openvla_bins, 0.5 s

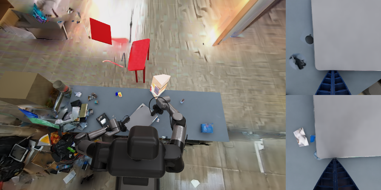R 147 191 1399, -13 52 84, -75 -61 26, 0. L -200 338 1348, 15 22 96, 76 60 -26, 0. Camera 1395, 0 -38 -92

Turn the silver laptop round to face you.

125 139 124 129 131 138 0 131 117 131 128 132 138 0
